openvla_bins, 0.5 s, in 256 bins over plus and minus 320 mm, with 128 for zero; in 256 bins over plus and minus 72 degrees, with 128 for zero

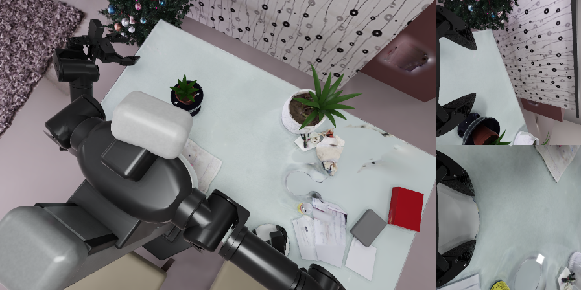R 213 367 1147, -8 -37 92, 99 -16 2, 92. L -350 -413 1086, 68 -30 67, 53 83 -17, 92. Camera 1199, 0 -22 -97

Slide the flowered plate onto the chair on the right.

130 139 126 128 128 129 255 128 128 128 128 128 128 255
